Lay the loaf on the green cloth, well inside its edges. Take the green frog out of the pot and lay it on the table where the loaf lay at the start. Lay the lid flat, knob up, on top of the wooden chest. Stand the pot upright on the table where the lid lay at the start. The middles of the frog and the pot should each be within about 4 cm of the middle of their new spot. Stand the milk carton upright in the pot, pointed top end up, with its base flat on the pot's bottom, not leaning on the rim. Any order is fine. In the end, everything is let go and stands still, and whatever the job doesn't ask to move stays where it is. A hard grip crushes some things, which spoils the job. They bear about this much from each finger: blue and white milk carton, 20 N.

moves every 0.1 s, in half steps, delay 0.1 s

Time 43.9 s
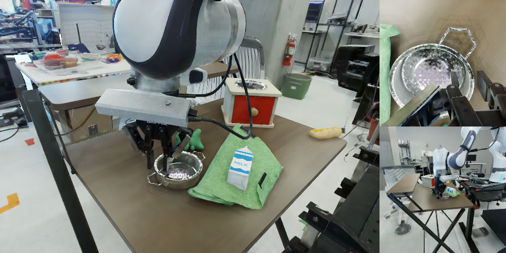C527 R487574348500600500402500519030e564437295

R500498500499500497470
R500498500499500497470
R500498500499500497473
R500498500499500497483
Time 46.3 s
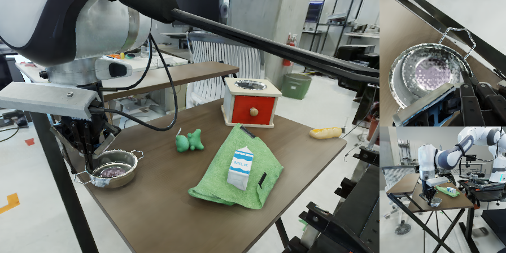C527 R455573345501600497401501517004e554466296

R494504506504506500497
R503502504504506500497
R503502504504506500497
R503500504504506500497
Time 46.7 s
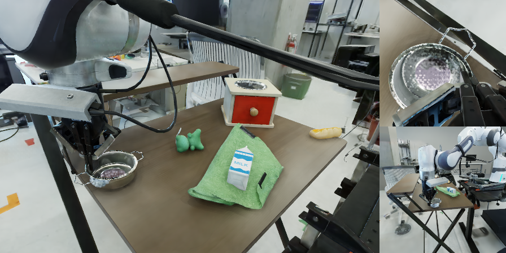C527 R454573345501600497401501517004e554466296

R503500504504506500497
R503500504504506500497
R503500504504506500497
R503500504504506500497
R503500504504504500497
hold
R503496499
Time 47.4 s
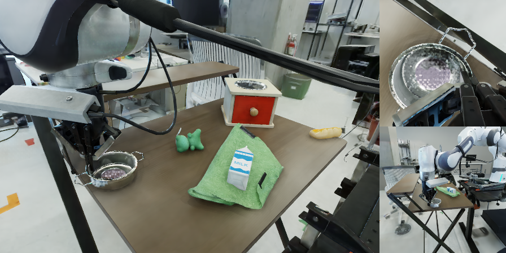C527 R454574346501600499402501519004e554466296

R503496499
R503496499
R503496499
R503498499
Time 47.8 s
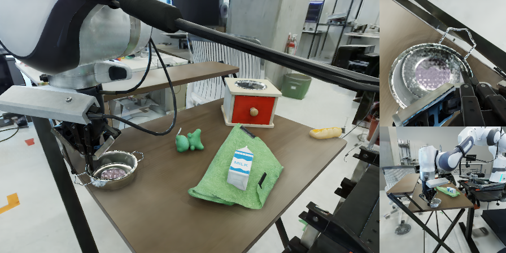C527 R455574346500600500402500519004e554466296

hold
hold
hold
hold
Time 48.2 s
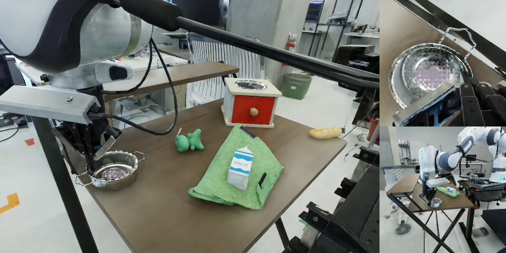C527 R455574346500600499402501519004e554465295

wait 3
R500500500500500500527
R500498500500500500527
R500500500500500500525
R501500498500500500516
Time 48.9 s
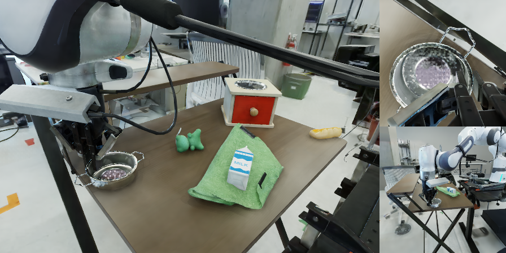C527 R455573346500600500402500519024e555465295

R501502498500500500506
hold
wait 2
R506480497
R513458493
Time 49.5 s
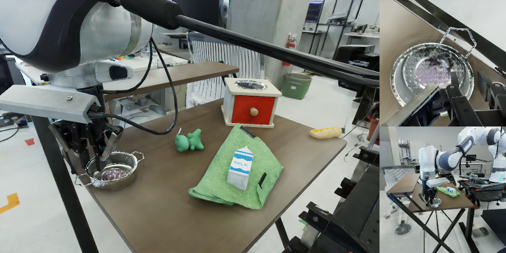C527 R455573346500600499402501519030e555463295

R519426494
R525402495496500500500
R558400502487502502530
R592410507478504504530
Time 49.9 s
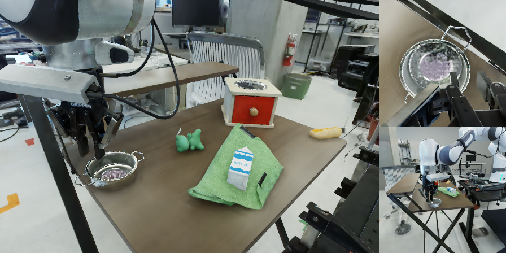C527 R456562346499600499402499520032e557454296

R630438507465504506528
R653458508459506509518
R668478505455506512508
R670488501456508515500
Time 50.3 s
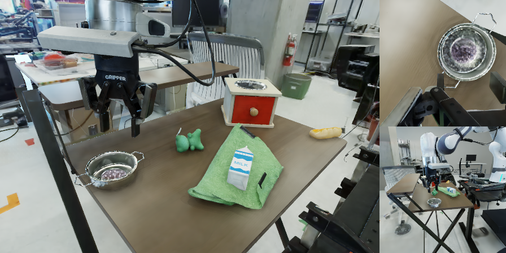C527 R476555349497598482403502524061e567438300

R667492498456508517500
R665492498458508518500
R659490500458508518500
R658488502458510518500
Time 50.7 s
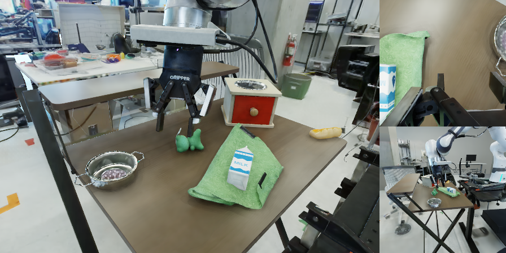C527 R502556350491592462404502528060e579428308

R648492503458510518500
R638494506460510519500
R608508506465508518500
R582518508474508515500
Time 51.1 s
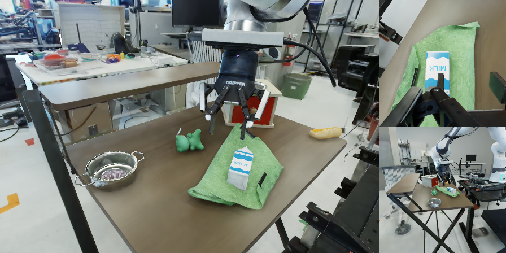C527 R527557351484582445405503532060e590424314

R539524508482504513500
R508530507490502510500
R486524508493502508500
R480518512496502507500
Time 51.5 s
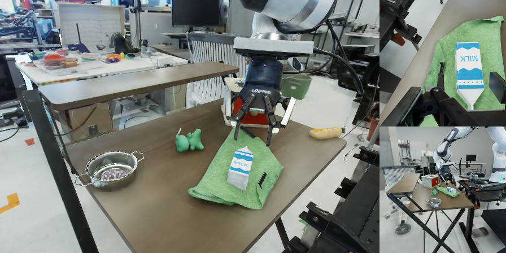C527 R534560350482578440406503533060e594424317

R479512518498502508500
R480508524498504508500
R482508524498504508500
R482508524498504508500
